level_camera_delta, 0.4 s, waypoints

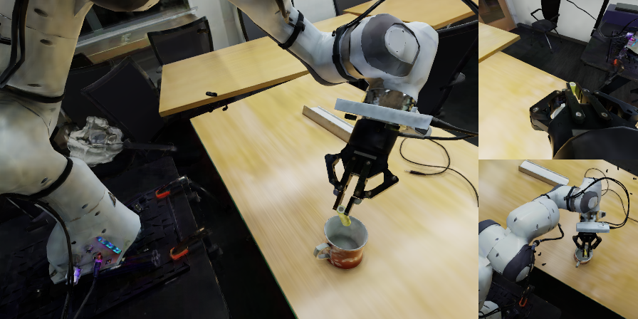R 123 409 289, -51 60 -62, -78 -1 63, 16. Camera 628, -12 66 74, 98 18 0

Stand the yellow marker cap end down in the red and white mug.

R501565500500500499484
